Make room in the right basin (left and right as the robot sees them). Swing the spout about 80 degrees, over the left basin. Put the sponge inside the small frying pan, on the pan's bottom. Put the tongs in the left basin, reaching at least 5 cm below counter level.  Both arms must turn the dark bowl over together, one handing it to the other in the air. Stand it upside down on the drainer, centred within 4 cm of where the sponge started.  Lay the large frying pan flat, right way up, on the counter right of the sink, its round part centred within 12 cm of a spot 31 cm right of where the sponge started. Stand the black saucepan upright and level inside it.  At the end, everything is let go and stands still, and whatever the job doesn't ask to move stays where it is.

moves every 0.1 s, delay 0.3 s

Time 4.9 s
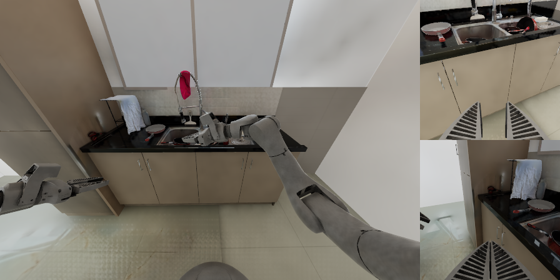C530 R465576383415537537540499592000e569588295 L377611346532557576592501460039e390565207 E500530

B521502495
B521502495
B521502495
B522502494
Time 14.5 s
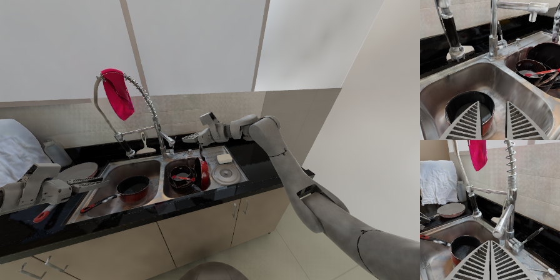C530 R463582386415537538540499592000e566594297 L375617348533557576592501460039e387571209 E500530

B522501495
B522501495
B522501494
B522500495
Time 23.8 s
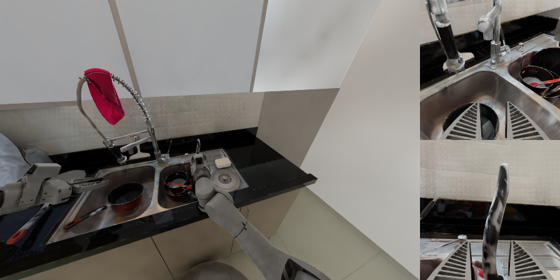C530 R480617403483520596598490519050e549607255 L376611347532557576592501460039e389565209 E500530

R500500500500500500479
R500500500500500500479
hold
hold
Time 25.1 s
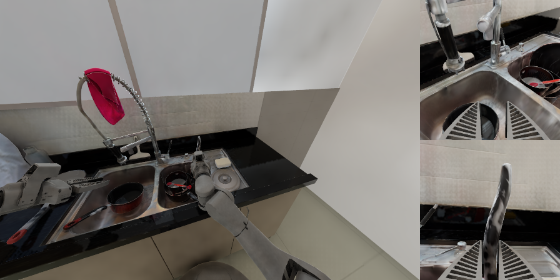C530 R481609402483518597598490519022e549607255 L376611347532557576592501460039e389565209 E500530

R512442494507502500490
R515441496507502501490e495498504
R514443495506501502490
R521445497505499505490
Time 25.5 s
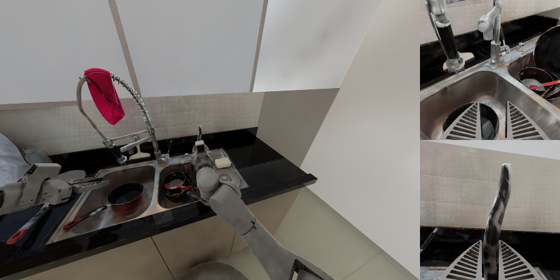C530 R484588399484511598598489518022e550607255 L376611347532557576592501460039e389565209 E500530

R529446500504497508490
R541456504502497511490
R546466507500496514490
R553487511498500515490
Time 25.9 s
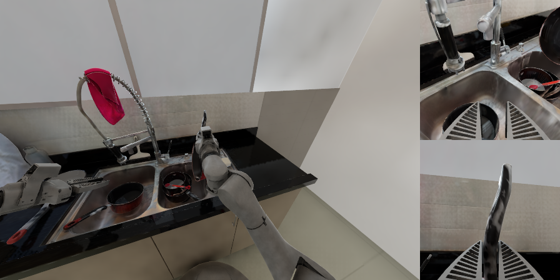C530 R492567398483503599598493517022e550607258 L376611347532557576592501460039e389565209 E500530

R555502513496503516490
R556512515495504517490
R559514517495506517490
R560517518494506517490e482495503
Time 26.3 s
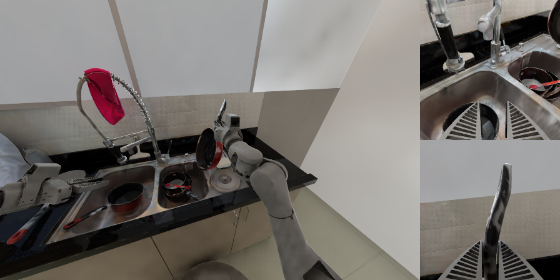C530 R513557403481501598597512518022e551607259 L376611347532557576592501460039e389565209 E500530

R559517518494505518490
R557518517494506518490
R555516517495506517490
R555518512497507516490e501497511
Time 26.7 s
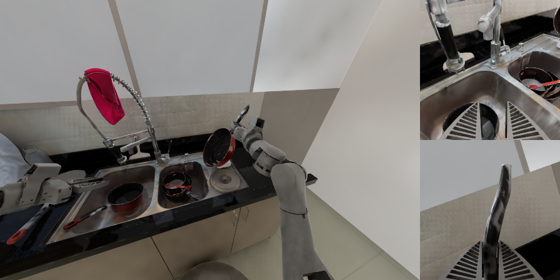C530 R539563410489505599593537508022e547606259 L376611347532557576592501460039e389565209 E500530

R555521508499508516490e506501503
R559526502501511515490
R561532498501512515490
R556533497501511516490
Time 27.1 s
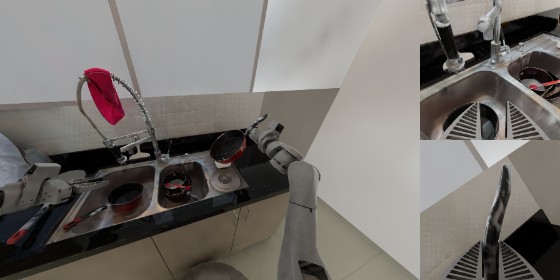C530 R564572416497510599581558496022e544603264 L376611347532557576592501460039e389565209 E500530

R557532497501512515490e508504494
R556530498502511515490e512505495
R563533497501512514490
R561534497501512514490
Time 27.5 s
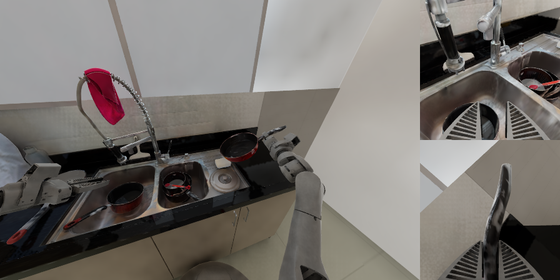C530 R589584416512511599565575484022e543604263 L376611347532557576592501460039e389565209 E500530

R554529500503511515490e509500508
R551532500504511515490e513501506
R553537499504512513490
R543535500504510511490
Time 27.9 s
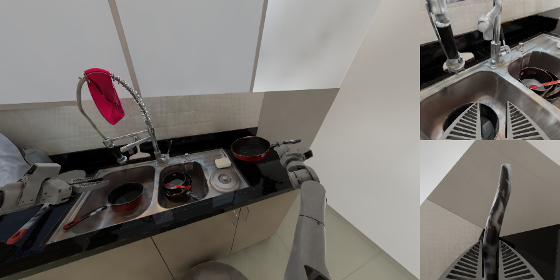C530 R614599415526514596544586476022e546604264 L376611347532557576592501460039e389565209 E500530

R532529501505507510490
R517524502504504506490e511502502
R508522502502502503490e512504496
R503517500
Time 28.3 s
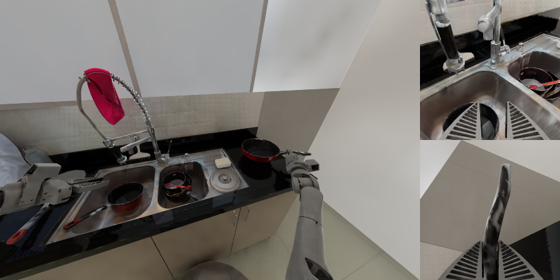C530 R633616414537516591523594474022e550604268 L376611347532557576592501460039e389565209 E500530

R503513498
R499507500
R500505500
Re506502496
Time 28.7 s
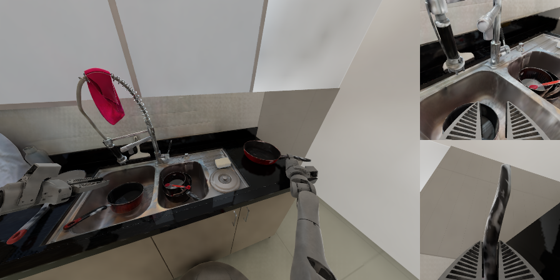C530 R637625414539516591518595476022e553604268 L376611347532557576592501460039e389565209 E500530

R501498500e506502496
R501499499
hold
hold
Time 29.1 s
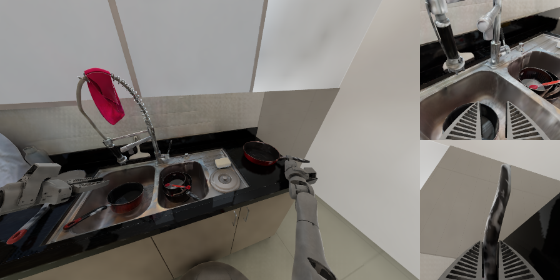C530 R636627415539515591518595476022e554605268 L376611347532557576592501460039e389565209 E500530

hold
R500498500
hold
R500498500500500499524 L505500501499502501500
R500498500500500499524 L509501502498504501500
R498499494500500500522 L519503504496511503500
R495502487499500500505 L526504506495516505500e481468520
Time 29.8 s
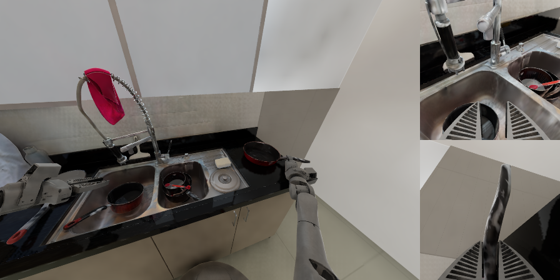C530 R637627414539515591519595476023e554605267 L376611347533557576592501460039e388564209 E500530

R487501474499499501500 L534503509494521508500e478458530
R480500464e493509456 L541507509493524509500
R476494467502491502500e508511452 L544505511493526509500
R478489471505485502500 L543501514493526509500e490454558
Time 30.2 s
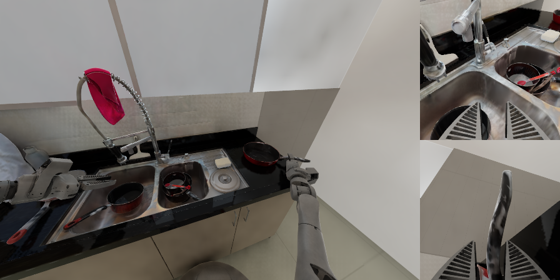C530 R636624411540513591519596478045e554606263 L385612349542563566583502445039e383556216 E500530

R475480478508478501500 L543498516494526509500e497448564
R469475484510473502500 L543501514494526509500
R468476487509472502500 L543501517495525510500
R465478488508471502500 L542498522498525510500
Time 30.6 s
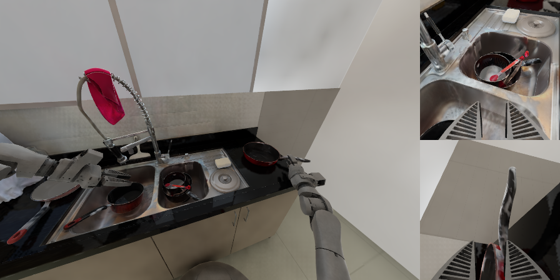C530 R626617400524507597518598488045e558609248 L403616352554574540558502418039e378541235 E500530

R461481488505470501500 L556498531501528510500e504507565
R458482490502470500500 L573502538501533511500e510501582
R454482491501470499500 L588505543502539512500e519493599
R450483492500469499500 L601507547502544514500e531484615
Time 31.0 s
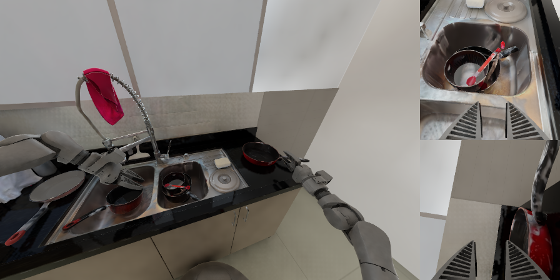C530 R611605394484492598513599510045e578608245 L415624352555582519536497407039e379532254 E500530

R455484493499471499500 L606506548503547516500e543476623
R462483494499473498500 L606503550504549518500e556466628
R471483496500479499500e530463539 L593499547505546520500e562459620
R481482499501484499500e522467532 L576494545506543520500e566455608
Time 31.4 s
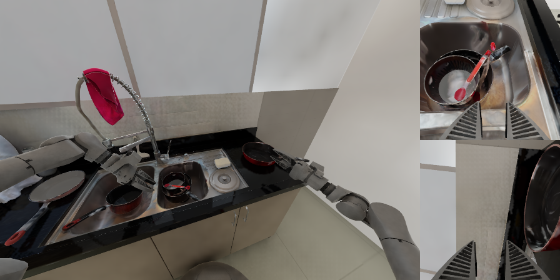C530 R590599390443490582506598516045e598599257 L428632355556583507521494402039e381536267 E500530

R492488501501491498500 L552489539507534519500e559454584
R499488503501495498500 L531483535507524515500e547459557
R497497500500497499500 L515479529507512507500e526473527
R501498502 L506487515504503501500
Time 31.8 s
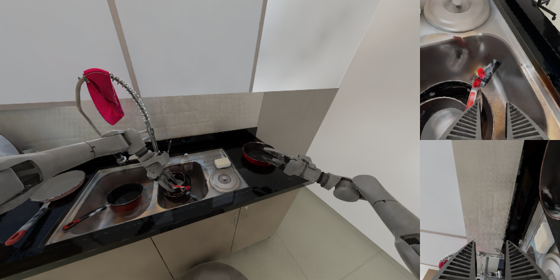C530 R576594387421490561501599517045e608587271 L453640361548587487488492401039e392535292 E500530

R501501501 L501496504
R501502500
R501503500
R501503500
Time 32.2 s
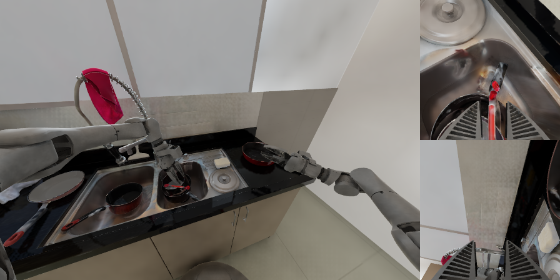C530 R575592387419490558501598518045e609584275 L458635369537592486473496404039e402526304 E500530

R501502500
hold
hold
hold
L500505500500500503500
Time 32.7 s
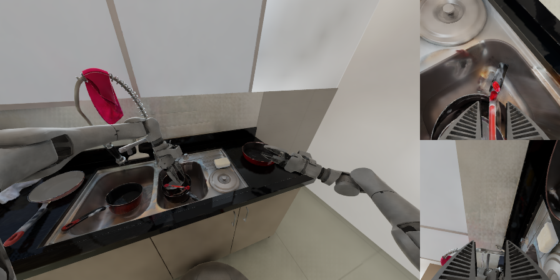C530 R575592387419491558502598518045e609584275 L459635369537592486473497404039e402526304 E500530

L501511500501500505500
L504520500502501507500
L505526499502501508500e511496509
L507527497501501505500e512498509
L510519501
L507516499
